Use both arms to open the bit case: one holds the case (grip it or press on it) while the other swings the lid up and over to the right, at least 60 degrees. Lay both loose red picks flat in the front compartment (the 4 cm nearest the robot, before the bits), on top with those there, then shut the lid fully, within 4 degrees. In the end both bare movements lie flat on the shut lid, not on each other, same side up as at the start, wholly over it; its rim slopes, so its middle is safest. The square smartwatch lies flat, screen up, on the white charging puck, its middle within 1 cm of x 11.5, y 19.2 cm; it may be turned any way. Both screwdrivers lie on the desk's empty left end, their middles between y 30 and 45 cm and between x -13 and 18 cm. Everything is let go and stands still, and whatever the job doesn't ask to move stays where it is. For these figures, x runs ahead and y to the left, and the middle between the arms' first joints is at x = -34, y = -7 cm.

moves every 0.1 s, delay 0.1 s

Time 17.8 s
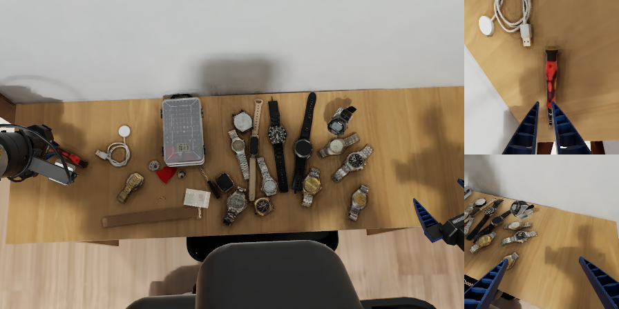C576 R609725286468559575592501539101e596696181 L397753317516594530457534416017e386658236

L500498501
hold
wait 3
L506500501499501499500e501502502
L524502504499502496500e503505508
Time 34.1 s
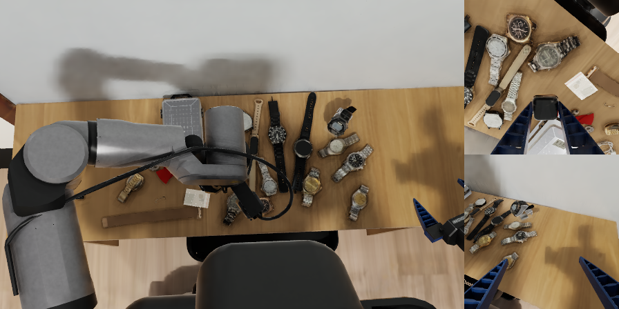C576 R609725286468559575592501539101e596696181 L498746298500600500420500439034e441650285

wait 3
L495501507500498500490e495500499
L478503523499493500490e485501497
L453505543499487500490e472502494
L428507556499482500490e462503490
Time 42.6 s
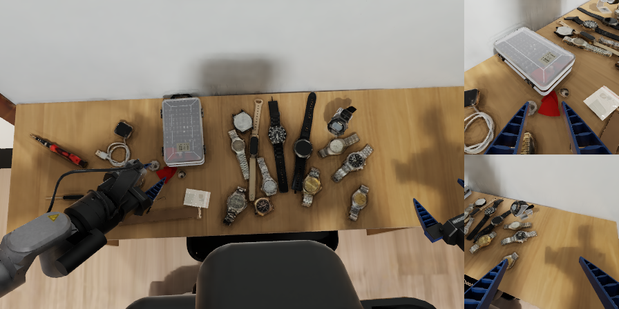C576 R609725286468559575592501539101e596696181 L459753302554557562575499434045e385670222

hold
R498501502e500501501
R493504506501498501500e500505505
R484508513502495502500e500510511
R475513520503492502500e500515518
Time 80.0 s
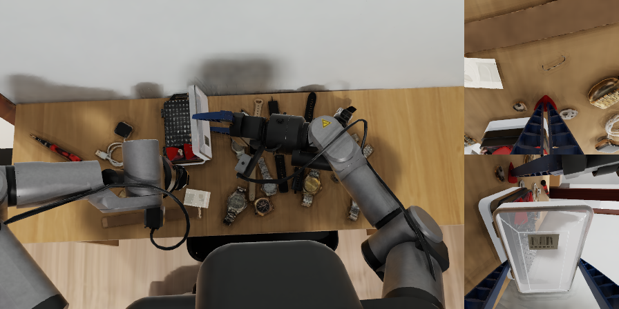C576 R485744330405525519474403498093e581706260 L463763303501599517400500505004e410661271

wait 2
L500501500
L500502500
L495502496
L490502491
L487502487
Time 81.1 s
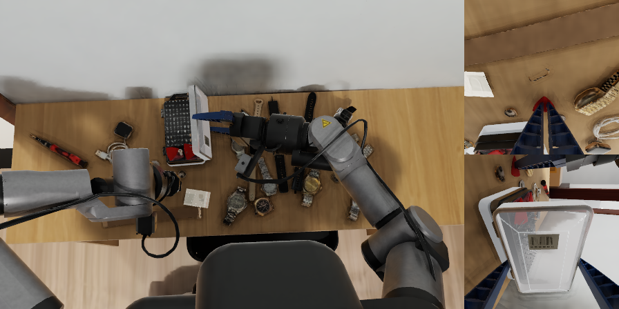C576 R485744330405525519474403498093e581706260 L459763300501598518400500506004e406660267

L498496496499500500535
L498490496499500500535
L499485499500500500523
L500483502501500500505
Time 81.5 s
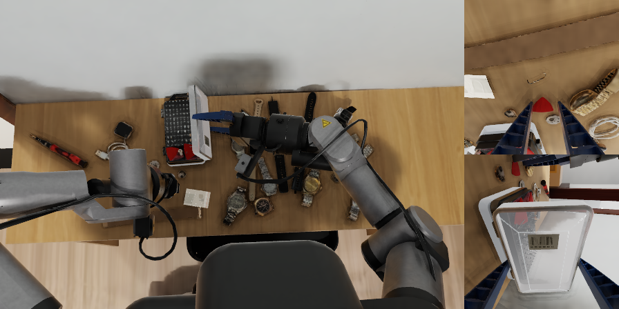C576 R485744330405525519474403498093e581706260 L458761298501599517400500506036e405658267

L501483502
L501483501
L501483501
L500483501
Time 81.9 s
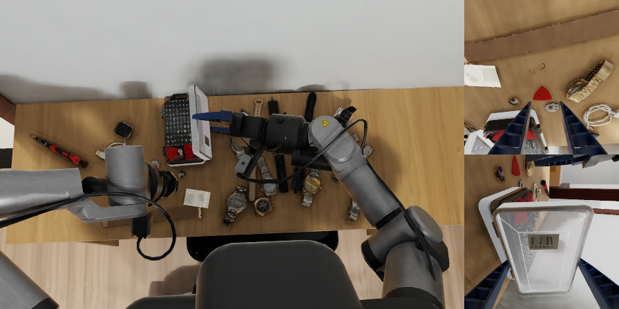C576 R485744330405525519474403498093e581706260 L458755298500599517400499506039e404654266

L500488501
L501495501
L501498501
hold
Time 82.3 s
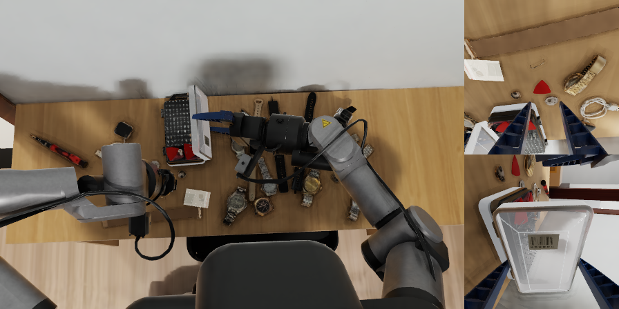C576 R485744330405525519474403498093e581706260 L458751299501599517400500506039e403652266

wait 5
L499500501499500500500e501501501
L498501505495500502500e504503504
L498502509491499502500e509506508
L503501509489499501500e511508510
L506499506490499499500e510508509
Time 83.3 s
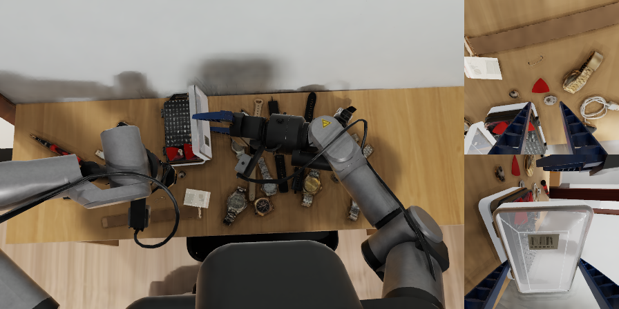C576 R485744330405525519474403498093e581706260 L457751300498600508400498506039e405653267

L507498503493500498500e507505506
L503499501497500499500e503503503
hold
hold
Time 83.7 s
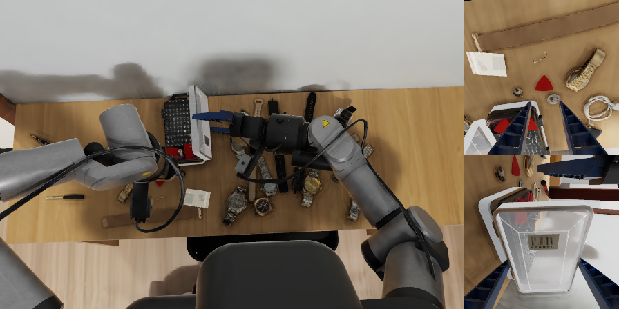C576 R485744330405525519474403498093e581706260 L459751302500600501400500506039e408655270

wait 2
L501514501e503508502
L500538501e507522504
L499545497e508525504
L498526494e504514502
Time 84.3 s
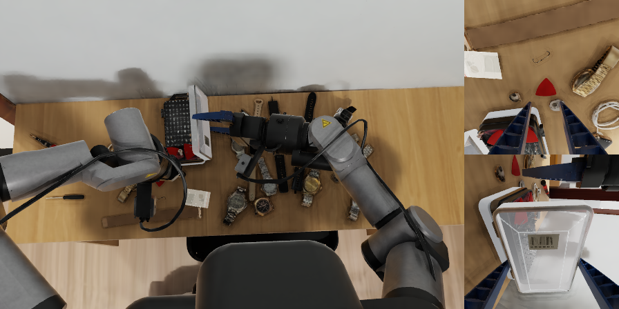C576 R485744330405525519474403498093e581706260 L459759303500600501400500506039e409659270

L499507498
hold
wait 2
L499501500500500500495
L499501500500500500495
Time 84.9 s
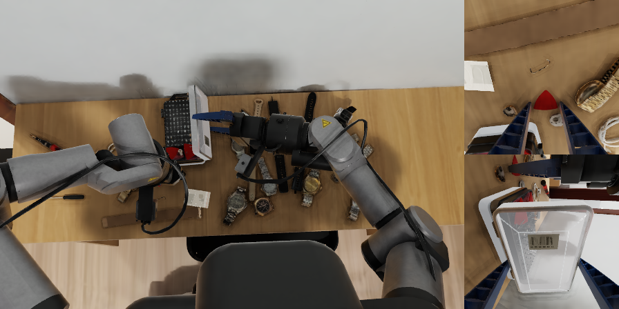C576 R485744330405525519474403498093e581706260 L459763302500600500400500506038e410662271

L499501500500500500495
L499501499500500500495
L499501499500500500495
L500501499499500500495
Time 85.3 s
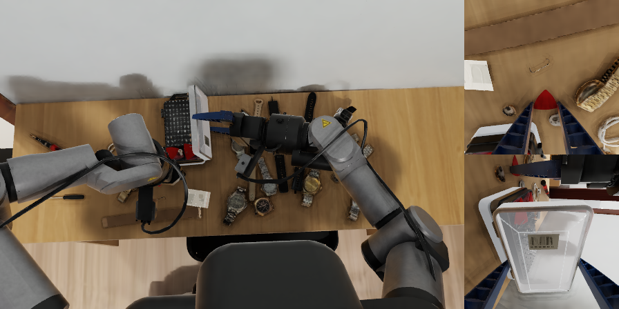C576 R485744330405525519474403498093e581706260 L459763302500600500400500506033e410662271

L500501499499500500495
L500501499500500500495
L500495499500500500508
L500489499
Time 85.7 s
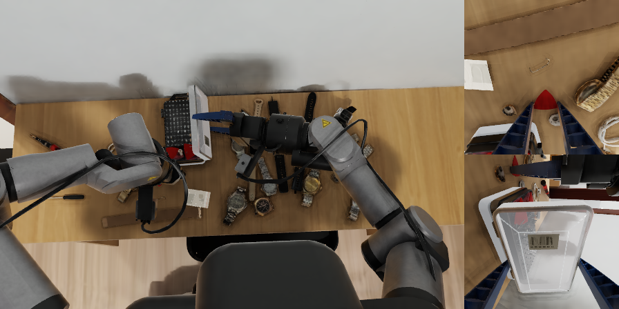C576 R485744330405525519474403498093e581706260 L459763302500600500400500506032e410662271

L499484500
L501483502
L501483502
L501483502
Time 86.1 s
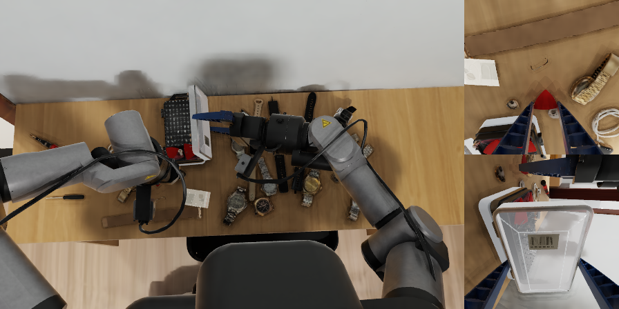C576 R485744330405525519474403498093e581706260 L459758301500600499400500506032e409659270

L500483502
L500483501
L501489501
L501495501
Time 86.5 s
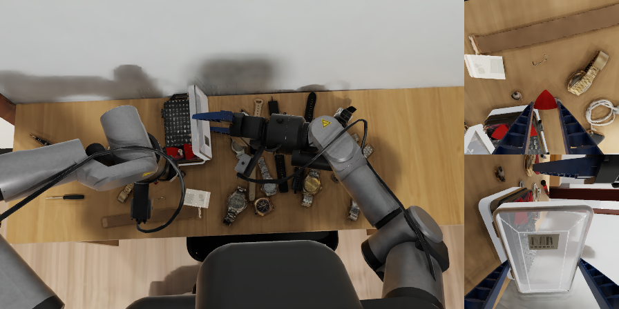C576 R485744330405525519474403498093e581706260 L459752301500600500400500506032e408656270

L500498500
L500498501
L500498501
L501498501
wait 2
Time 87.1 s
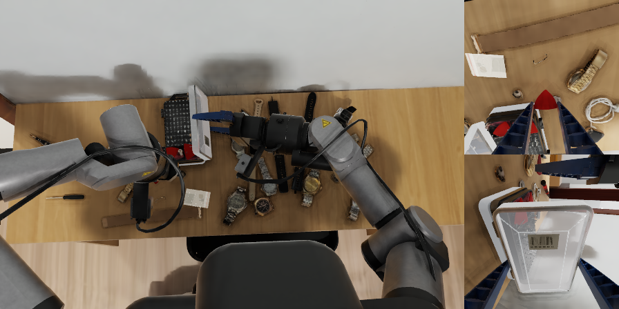C576 R485744330405525519474403498093e581706260 L459752302500600500400500506032e408655270

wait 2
L505498507499498497500e501500501
L517493526499492489500e503501502
L527487544501488482500e504502503
L522486541502489484500e503502502
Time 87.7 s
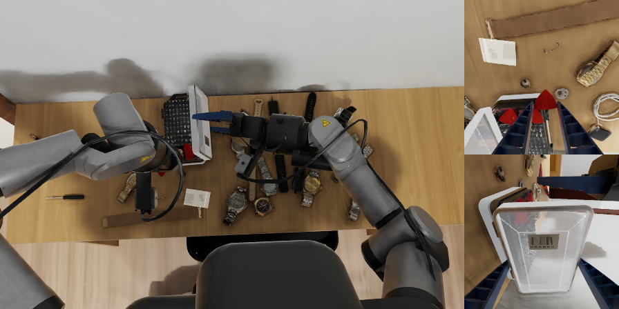C576 R485744330405525519474403498093e581706260 L464750308511599499401511499032e408655270

L510493520501495493500e501502501
L503500504
L501502499
hold
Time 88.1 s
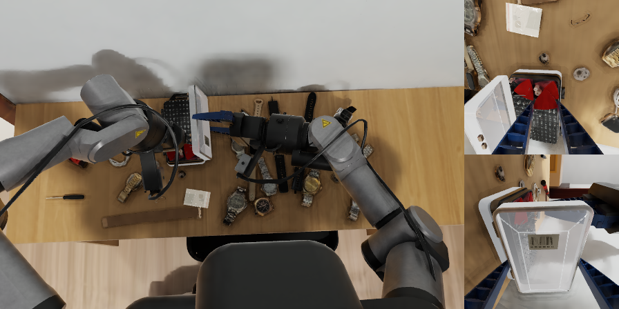C576 R485744330405525519474403498093e581706260 L468747316520598502402520492032e409656271

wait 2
L501506499e501504500
L503516499e503509502
L505519498e504510502
L502512497e502506501
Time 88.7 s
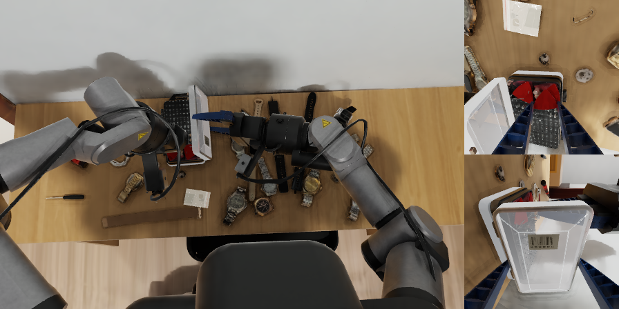C576 R485744330405525519474403498093e581706260 L469750316520598502402521493032e410658271

L500504498
hold
hold
hold
L499501500500500500514
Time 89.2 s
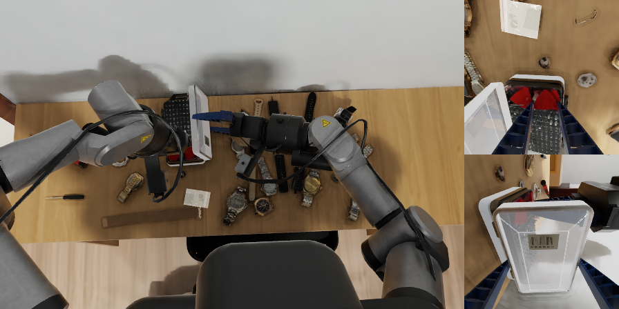C576 R485744330405525519474403498093e581706260 L469752315520598502402520492032e410659271

L499501500500500500508
hold
hold
hold
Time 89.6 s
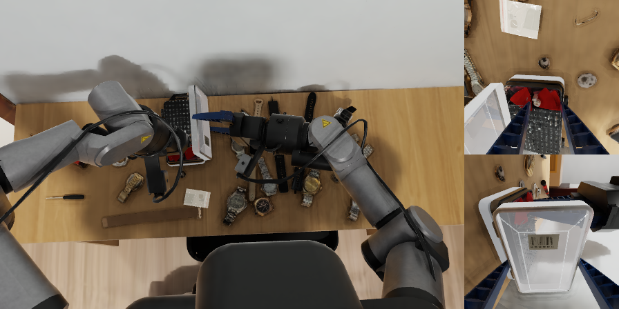C576 R485744330405525519474403498093e581706260 L469752315520598502402520492041e410659271

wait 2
L499494500
L497488500
L498484500
L500485500
